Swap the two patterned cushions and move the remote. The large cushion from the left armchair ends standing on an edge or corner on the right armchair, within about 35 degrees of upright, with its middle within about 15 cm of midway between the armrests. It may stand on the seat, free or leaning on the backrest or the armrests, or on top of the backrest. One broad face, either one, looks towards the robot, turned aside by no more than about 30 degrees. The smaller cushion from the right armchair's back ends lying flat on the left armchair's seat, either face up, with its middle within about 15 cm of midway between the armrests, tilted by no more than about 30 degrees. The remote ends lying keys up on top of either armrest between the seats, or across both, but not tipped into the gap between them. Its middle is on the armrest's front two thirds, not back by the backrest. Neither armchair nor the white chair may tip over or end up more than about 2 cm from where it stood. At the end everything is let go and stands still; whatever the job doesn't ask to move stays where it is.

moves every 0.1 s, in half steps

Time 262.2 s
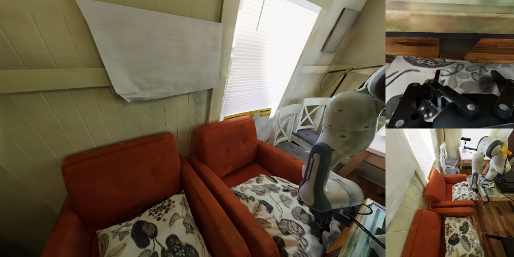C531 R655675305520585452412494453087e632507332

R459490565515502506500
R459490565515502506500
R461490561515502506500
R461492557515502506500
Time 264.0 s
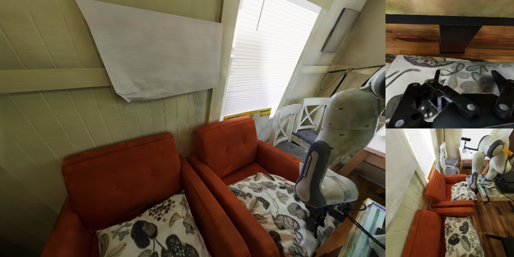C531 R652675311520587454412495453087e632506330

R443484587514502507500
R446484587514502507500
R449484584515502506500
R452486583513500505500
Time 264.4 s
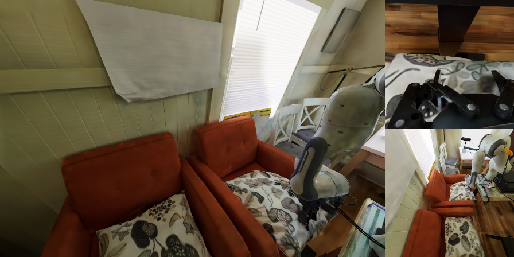C531 R648675318517588457412495453087e631504328

R452486583513500505500
R452486583513500505500
R451486585513500505500
R453486586513500505500
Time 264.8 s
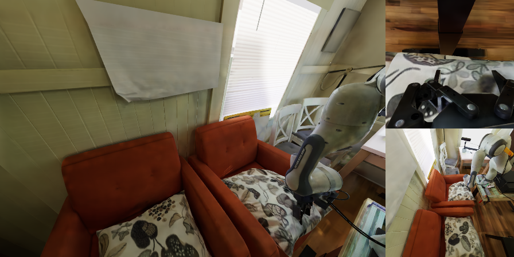C531 R645675323517589458412495454087e631504328

R453486586513500505500
R454486587513500505500
R454488587513500505500
R454488587515500506500
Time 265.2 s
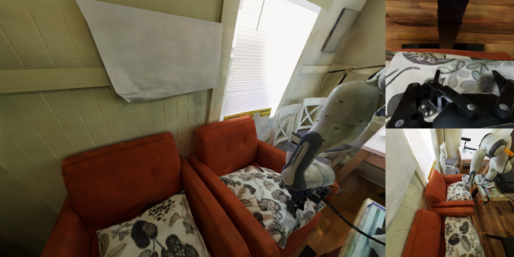C531 R641674329515590460411494454087e631504327

R463488575513500505500
R470488561512498504500
R478488551511498501500e503490490
R481488544509498500500
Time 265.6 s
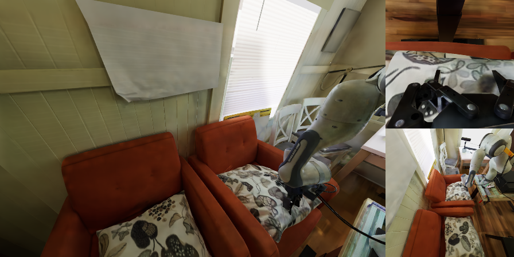C531 R639674334514591462411494454087e631504327

R484488539507498499500
R486488531506498501500
R490488524
R493488517
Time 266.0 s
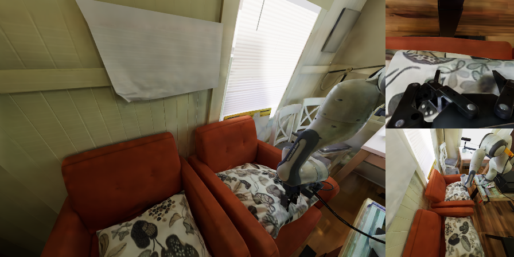C531 R637674337514592464412495453087e630504327

R496490512
R496490507
R498490504
R500492500
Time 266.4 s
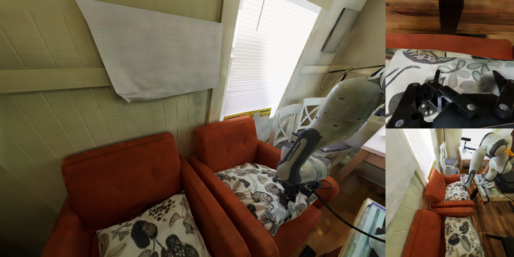C531 R636673338514593465412495453087e631503326

R502494496
R503496495
R504498493
R504498493
R503498495
R503500495
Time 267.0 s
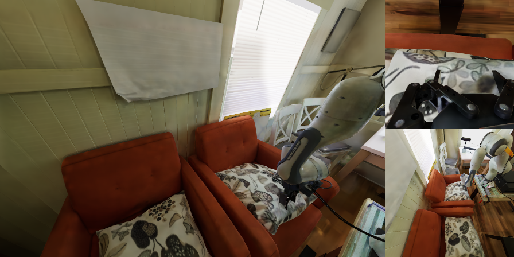C531 R636673339514593465412495453087e631502326

R503500495
R503502495
R503502495
R504502497
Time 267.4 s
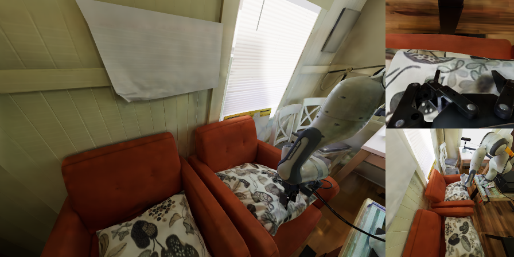C531 R636673338514593465412495453087e631502326

R504502497
R504502497
R504502497
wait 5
R511496483507500504500
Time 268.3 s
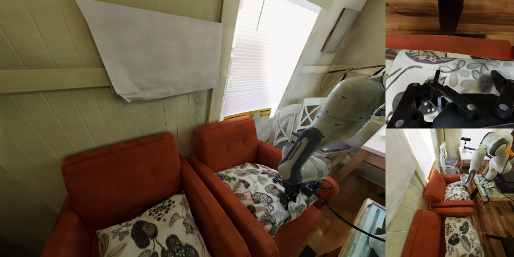C531 R637673338514593465412495453087e632502327

R523490465515502510500
R532490447520502513500
R540486437521502516500
R540494442519504515500
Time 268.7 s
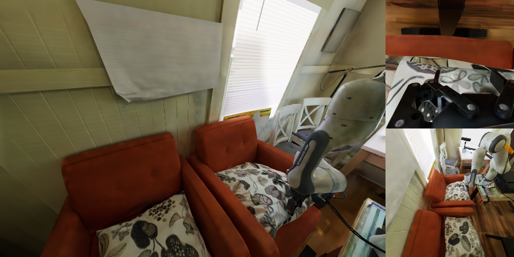C531 R640673331508597475412495452087e639502331

R536506449518504514500
R532522456515504510500
R530542452510504507500
R521558452504504505500
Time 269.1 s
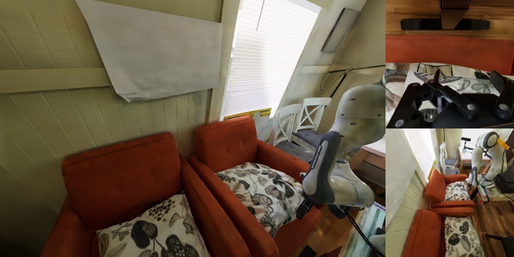C531 R646672327502599486412495453087e655506343

R509568453501502503500
R501570460
R496566469499500502500e511606556
R492564480
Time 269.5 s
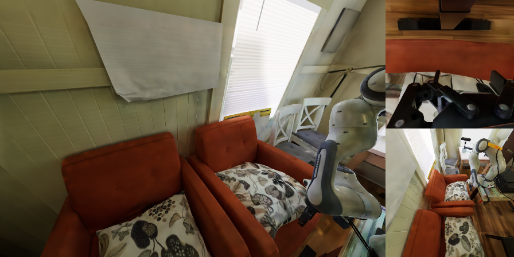C531 R646678323500599487412494452087e660518352

R496562486
R499560488
R501558489496504498500
R504554488496504498500
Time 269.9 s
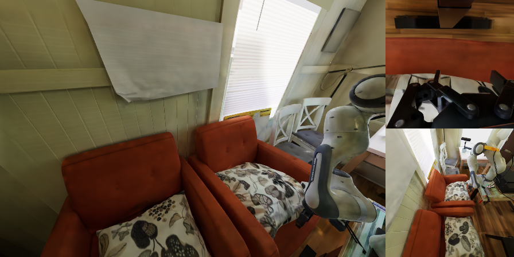C531 R646683324499599488412493452087e661524355

R505544487e480548512
R506542485e477544510
R508542484496502495500
R507542483497502494500
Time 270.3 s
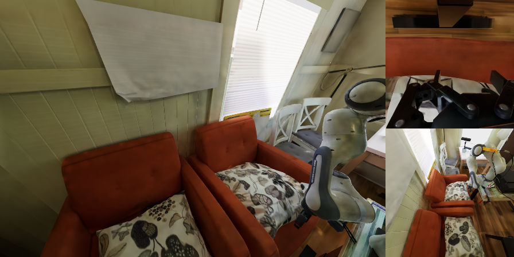C531 R646686324498599488412492453087e661527356

R502542483497502494500
R502538483496502495500
R503534481496502495500
R505532482496502495500
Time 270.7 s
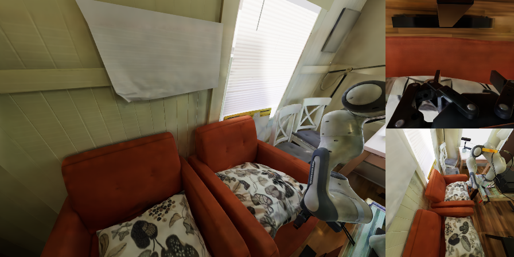C531 R645687324498599487412492452087e660529356

R508528481496502495500
R507528483
R505524482
R502518488
